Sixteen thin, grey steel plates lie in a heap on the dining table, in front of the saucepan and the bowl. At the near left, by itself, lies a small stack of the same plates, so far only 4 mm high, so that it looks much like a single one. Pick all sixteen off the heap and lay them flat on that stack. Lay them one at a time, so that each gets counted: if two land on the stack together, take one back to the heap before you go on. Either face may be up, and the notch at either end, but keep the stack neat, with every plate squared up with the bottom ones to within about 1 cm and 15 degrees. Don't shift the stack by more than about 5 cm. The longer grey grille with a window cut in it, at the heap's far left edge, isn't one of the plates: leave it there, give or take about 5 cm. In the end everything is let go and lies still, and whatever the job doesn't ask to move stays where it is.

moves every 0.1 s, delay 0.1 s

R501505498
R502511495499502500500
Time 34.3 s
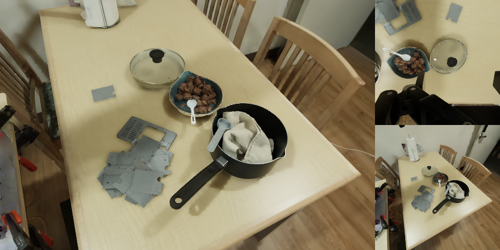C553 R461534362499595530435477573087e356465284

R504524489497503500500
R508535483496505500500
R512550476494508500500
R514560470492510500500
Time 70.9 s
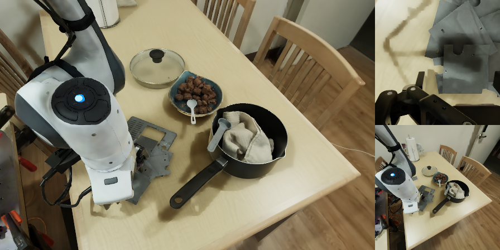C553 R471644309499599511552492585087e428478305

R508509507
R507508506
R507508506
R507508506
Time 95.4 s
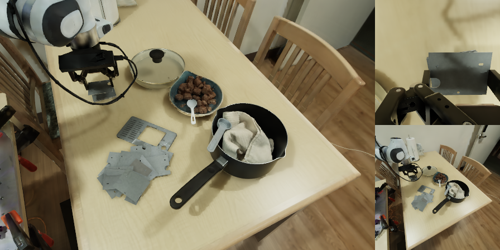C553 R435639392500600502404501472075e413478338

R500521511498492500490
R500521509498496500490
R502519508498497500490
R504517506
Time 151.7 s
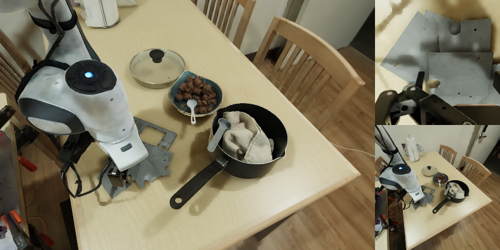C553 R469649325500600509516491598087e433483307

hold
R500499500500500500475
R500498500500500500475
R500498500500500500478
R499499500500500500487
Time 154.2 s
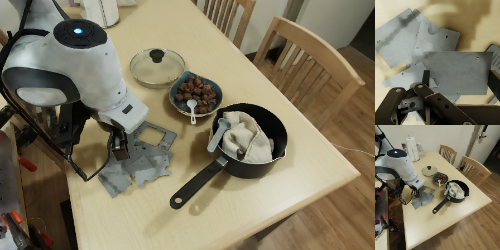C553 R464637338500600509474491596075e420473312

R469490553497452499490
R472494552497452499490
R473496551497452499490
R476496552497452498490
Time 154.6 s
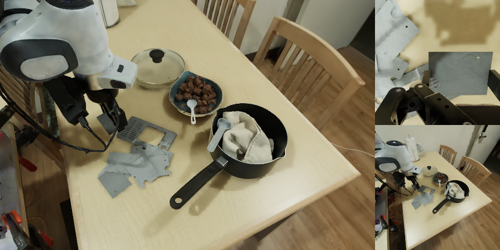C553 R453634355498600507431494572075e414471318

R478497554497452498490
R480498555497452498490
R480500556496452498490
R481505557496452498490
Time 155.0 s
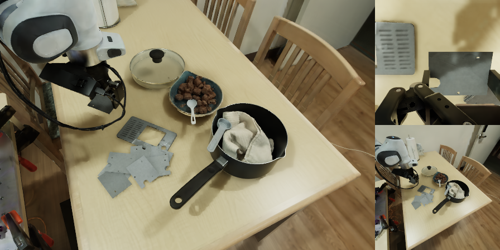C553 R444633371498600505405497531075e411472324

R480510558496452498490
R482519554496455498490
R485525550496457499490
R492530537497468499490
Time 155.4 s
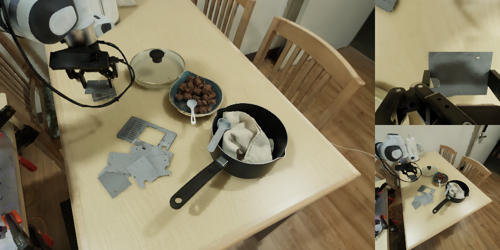C553 R436634388499600503401500484075e411474331

R499533526497479499490
R505530514497489499490
R509526507498494499490
R510519505498496499490
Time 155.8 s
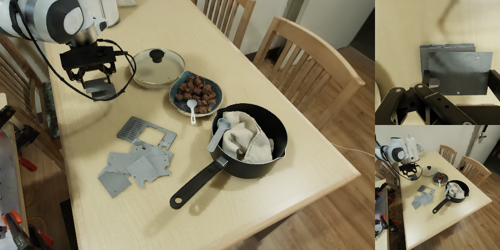C553 R432640395499600501407499464075e414479338

R510513505499497498490
R509509505500497498490
R508507505500498498490
R507505505
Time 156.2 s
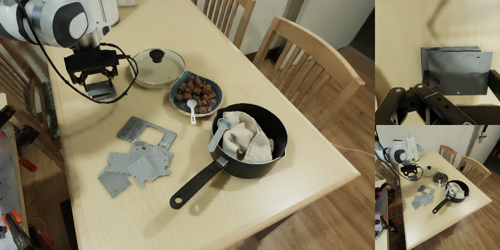C553 R433643395498600500407498463075e416482340

R508505504
R507505504
R506505504
R504505503
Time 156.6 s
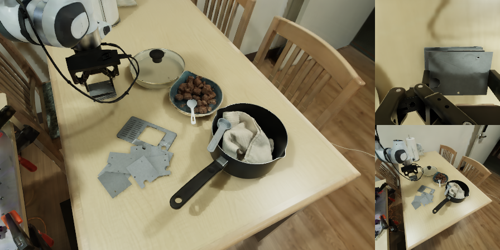C553 R434644395499600500408499462075e416482341

R502503502
hold
hold
hold
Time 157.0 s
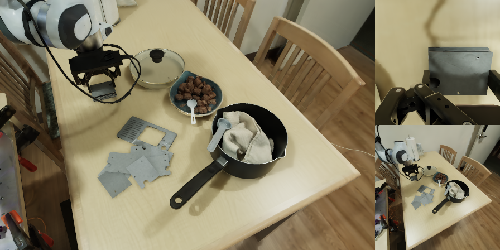C553 R435645396500600500408499461075e417483342

R499498500
R499498500
R499498500
R499498499
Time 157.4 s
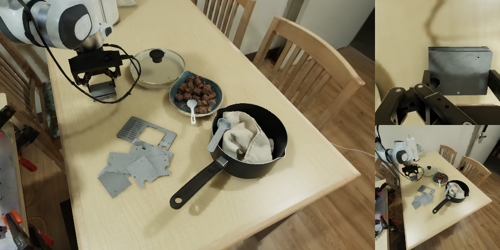C553 R435645396500600500408500462075e417483342

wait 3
R499501499
R499503499
R499503499
R499504498
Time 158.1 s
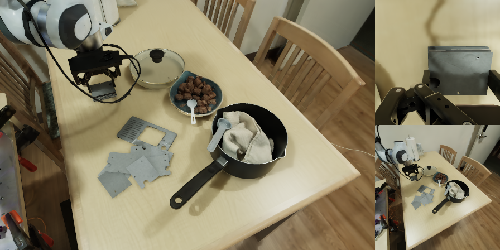C553 R435645396500600500408500462075e417483342

R499504498500500500514
R500504498500500500512
R500501498500500500512
R499497498500500500505
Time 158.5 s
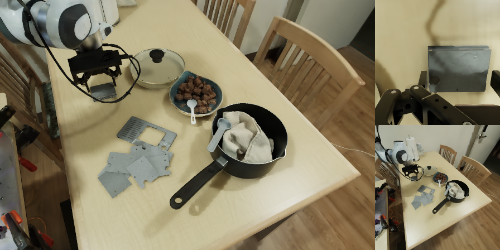C553 R435645396500600500408500462085e416483342

R504487490500507501500
R508476482500515501500
R515472468500529502500
R519472456499540502500
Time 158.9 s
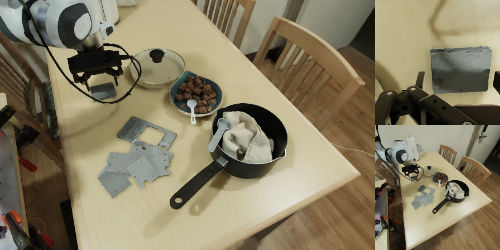C553 R437643395500600501405500470087e416482340

R520477448499547503500
R519482445499550503500
R518487445499551503500
R519491446499552503500
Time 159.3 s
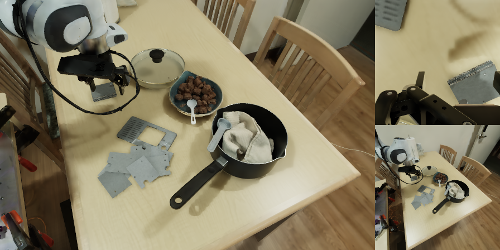C553 R445638382499600501401498516087e415477332

R520493447500552502500
R521495448500552502500
R521496449501552502500
R521496449501552502500
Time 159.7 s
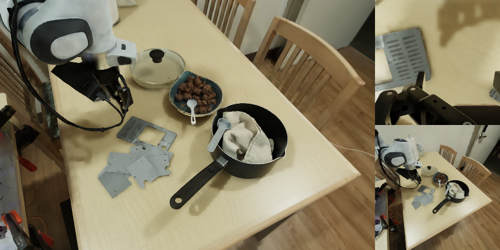C553 R453637367497600502423497564087e415474327

R521496449501552502500
R521496449501552502500
R521496450501552503500
R521497451501552503500
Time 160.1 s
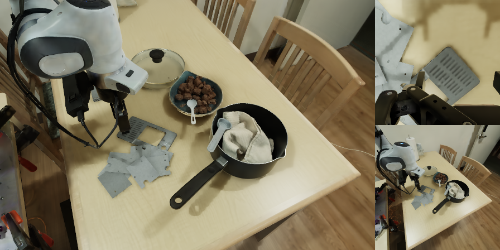C553 R461637353498600504467496594087e417474322

R521498451501551503500
R521499452501551503500
R521502454501552503500
R523504456501552503500
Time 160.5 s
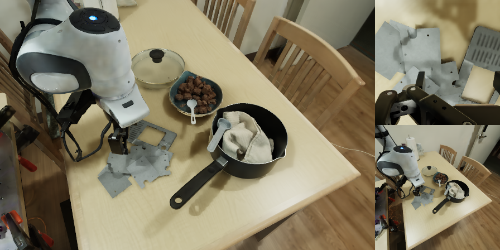C553 R469636337499600505519495598087e419474318

R523513459501552503500
R523521461501552503500
R517530471501537503500
R513535480501523503500
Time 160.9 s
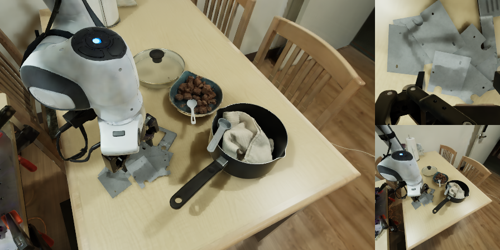C553 R476637324501600506565495575087e422475315

R507533491501512503500
R504529499502506502500
R502522504502504501500
R501516506502502501500
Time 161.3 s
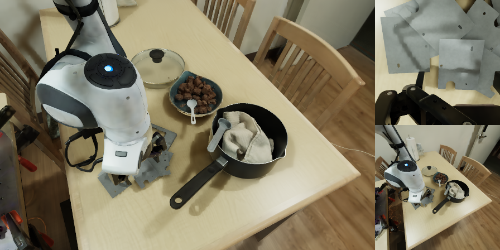C553 R478644319500600505575496566087e429480314

R500511505
R500507504
R499506504
R499506503
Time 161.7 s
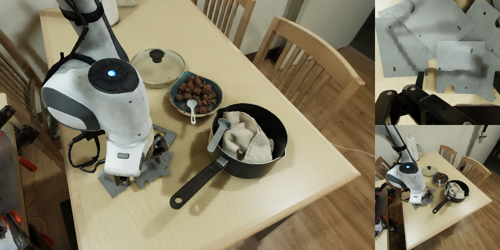C553 R479646320500600505576496565087e431482314

R498505502
R499504500
R500503499
hold
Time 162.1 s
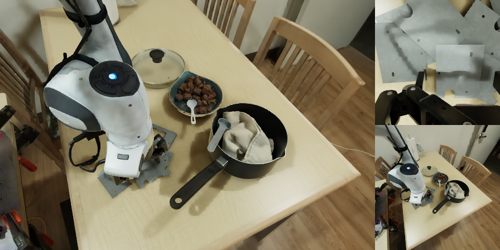C553 R478648320500600507576496564087e432483314

hold
hold
hold
hold
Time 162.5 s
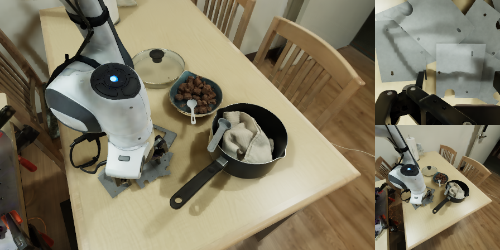C553 R478648320500600507576496565087e433483314

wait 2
R499498500500500500460
R499498500500500500460
R499498500500500500461
R499498500500500500470
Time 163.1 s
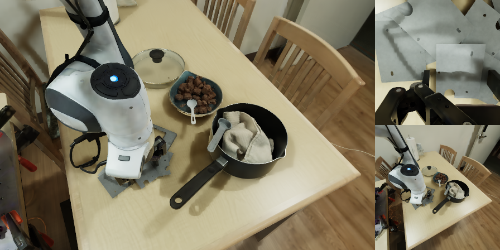C553 R478648320500600507576496565070e433483314

R499498500500500500479
R497500499500500501487
R497500499500500501487
R497500499500500501487
R497500499
R497500500
R497500500
R497500500
R498500500
R498500500
R498500500
R498500500
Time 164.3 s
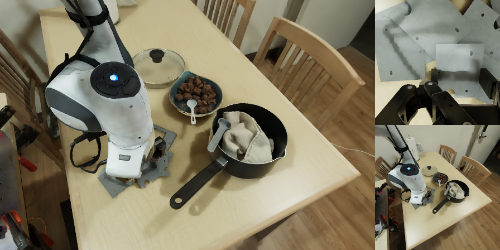C553 R479648320500600507576495565058e432483314

hold
hold
R499493500
R499487499
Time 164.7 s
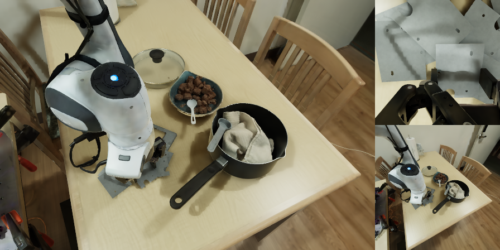C553 R478648320499600507576496565058e432482314

R496473505499495499490
R496460511499491498490
R488454530499482497490
R479453546500476497490
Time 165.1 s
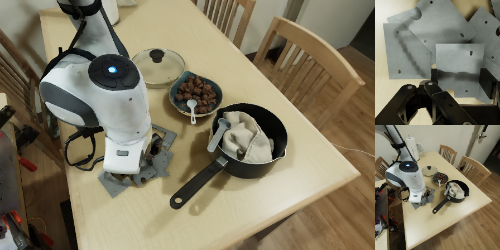C553 R476643321497600506572498570058e427479316

R469462561500472497490
R463472569499470497490
R462481571499469496490
R463488572499468496490
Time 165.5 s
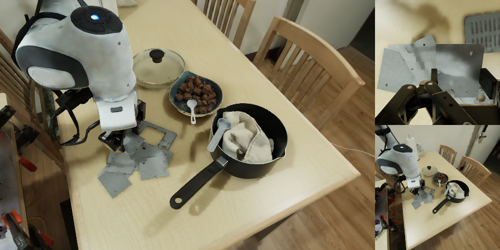C553 R466634340496600505547497588058e415472321

R465492573499468496490
R467494574499468496490
R467495576500468496490
R469495579500467496490
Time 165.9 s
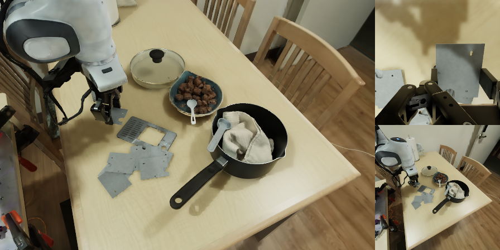C553 R452633360496600501513499599058e407471328

R472499579501469496490
R474503578500470497490
R479513569500473498490
R483521561500476498490
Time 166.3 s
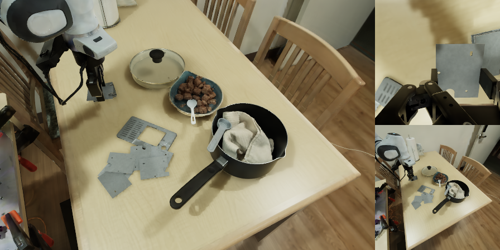C553 R440632381498600500479500598058e402472334

R492527546500484498490
R499530535500490499490
R505527525501495499490
R509522520502497498490
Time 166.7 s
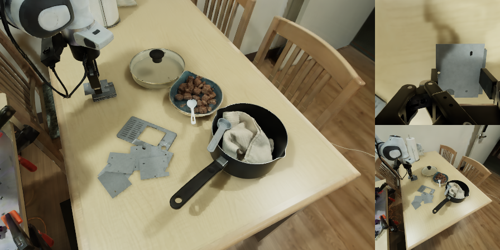C553 R434638391498600497464502593058e402476342

R509515518503498498490
R509510518504498497490
R509506518504498497490
R509504518504498497490
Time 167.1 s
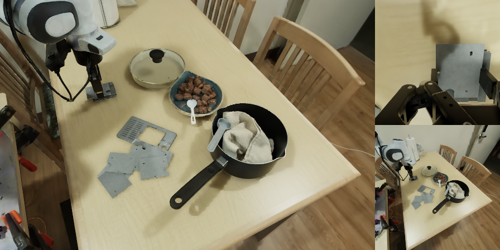C553 R434642391498600496463503593058e404479346

R508503517504498498490
R508502517504498498490
R508503516504498498490
R508503516504498498490
R506503514503499498490
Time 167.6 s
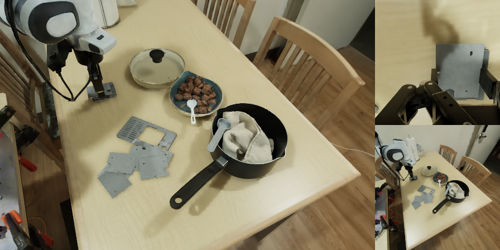C553 R435642393498600497462502593058e404480346

R504503509
R502502505
R501501502
hold
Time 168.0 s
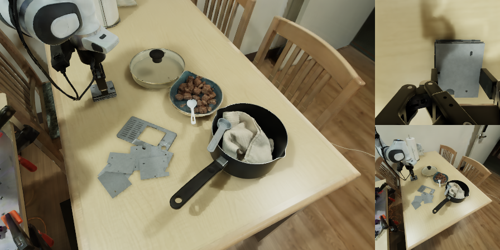C553 R436643395500600499461501592058e405481348

hold
R499498499
R498498500
R498498499
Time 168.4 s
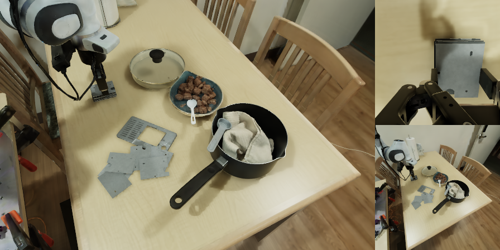C553 R436643396500600499461500592058e406481348

R499498499
R499498499
R499498499
R499498499
R499500498
R499502498
R499503498
R499503498
R499503498500500500530
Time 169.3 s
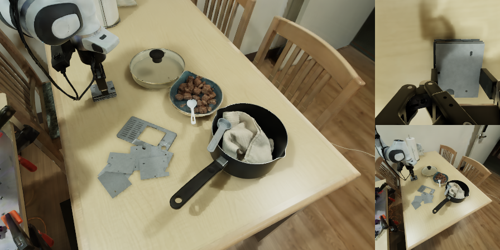C553 R436643396500600499462500592058e406481348

R499504498500500500530
R499501498500500500529
R499497498500500500521
R503487491500500500513
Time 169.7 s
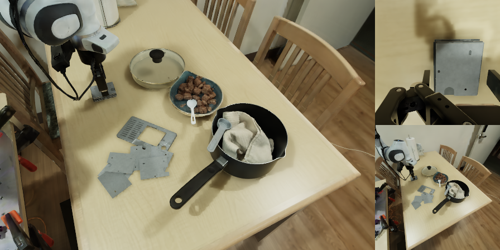C553 R436643396500600499462500592079e406481347

R508477485501501500500
R521472467501502501500
R532470450502503501500
R540475434502503502500
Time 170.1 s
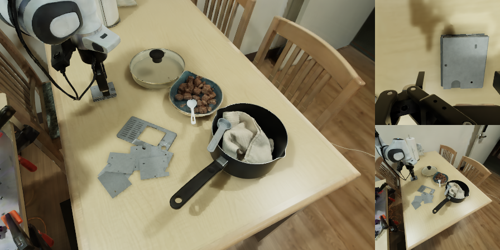C553 R440640392500600501464500593087e407479344

R543481425502504502500
R543487424503504503500
R543491426503504502500
R543493429504504502500
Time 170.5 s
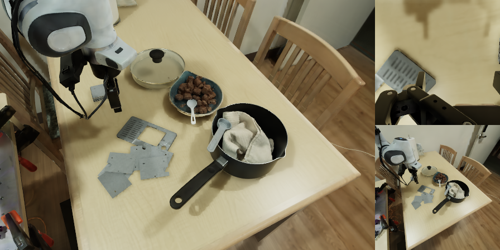C553 R454636370499600502470498595087e412475331

R543495431504504502500
R543496433504503502500
R544497433504503502500
R543502437504503502500
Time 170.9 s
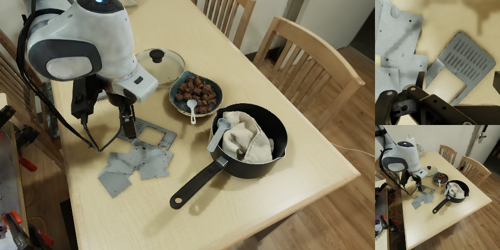C553 R469635348498600505476495597087e418474319

R543507442504503503500
R537518454504503503500
R531529465504502504500
R521535482504501504500
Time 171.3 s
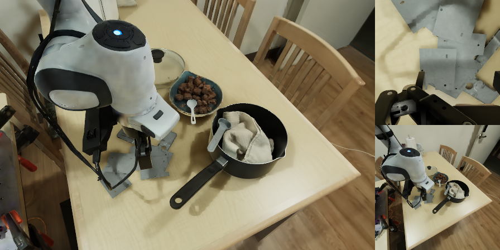C553 R481636328499600507481493598087e424476310

R513537494503499503500
R508531503503499502500
R507524506
R506516506
